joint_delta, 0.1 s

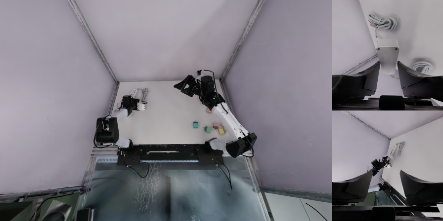R joints 23 70 74 -20 -19 51, 318 -81 374, 71 66 -25, 24 -55 -80, 83. L joints -1 85 42 1 6 96, 402 318 107, 74 -12 -66, -65 10 -75, 49. Camera -190 -9 958, 50 3 -86, 0 -100 -4

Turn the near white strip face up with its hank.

R539660617550380635500 L498401571334499501481
